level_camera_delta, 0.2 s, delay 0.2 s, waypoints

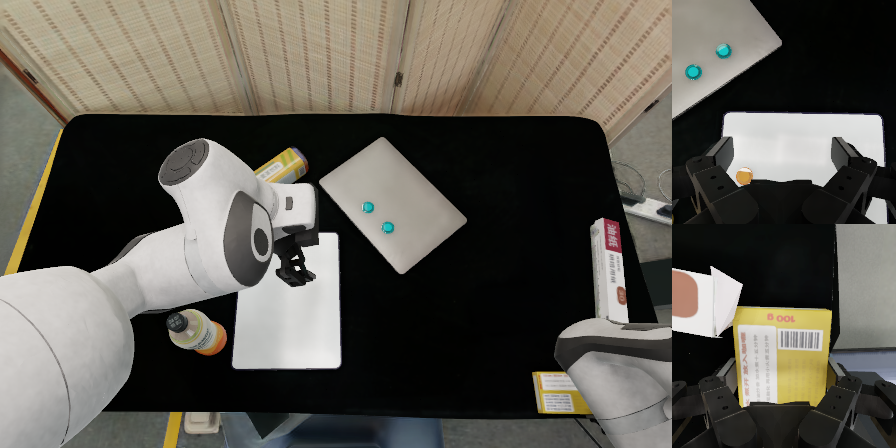R 467 839 23, 1 100 0, -1 0 -100, 72. L -61 683 254, 36 93 1, 3 0 -100, 85. Camera 852, -2 91 41, 100 2 0

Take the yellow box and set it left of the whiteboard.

R497500500500500500460 L500500500501500501499
